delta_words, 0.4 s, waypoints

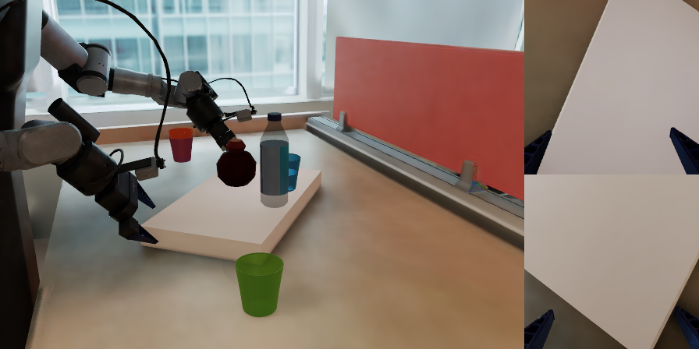R -236 425 993, 56 71 43, 20 39 -90, 103. L -48 418 1376, 65 70 -30, -1 -38 -92, 103. Camera 467, 0 31 95, 100 1 0

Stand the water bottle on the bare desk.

R left 7 up 9 near 7 tipaway 1 L right 5 up 1 away 3 tipnear 1
